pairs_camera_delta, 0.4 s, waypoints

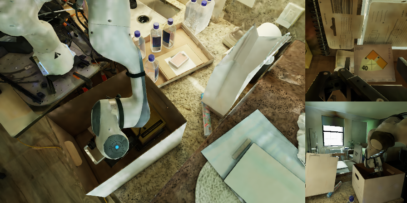R -227 137 857, -38 4 93, -72 62 -32, 76. Camera 883, -1 -46 -89

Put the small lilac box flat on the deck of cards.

position x=-2 y=+2 z=+5 rotation rx=-0.9 ry=+0.0 rz=-2.3 grip=+1
